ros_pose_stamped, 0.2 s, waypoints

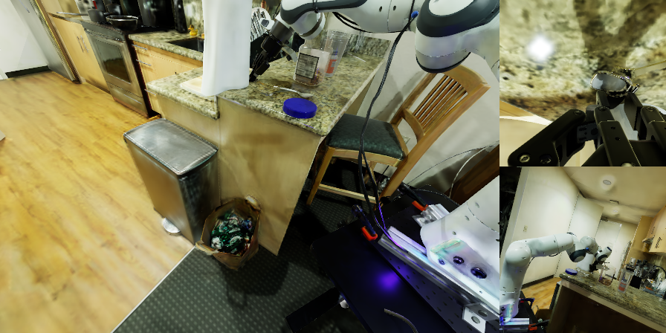R 813 202 15, 12 50 -85, -97 26 2, 23. Camera 22 617 310, 65 -36 -67, -43 -90 7
pose: {position: {x: 0.8129, y: 0.2015, z: 0.0155}, orientation: {x: -0.584, y: 0.766, z: 0.170, w: 0.209}}
gripper: {position: 0.0228}

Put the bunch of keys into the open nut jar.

pose: {position: {x: 0.8235, y: 0.1895, z: 0.0198}, orientation: {x: -0.528, y: 0.813, z: 0.137, w: 0.204}}
gripper: {position: 0.0000}
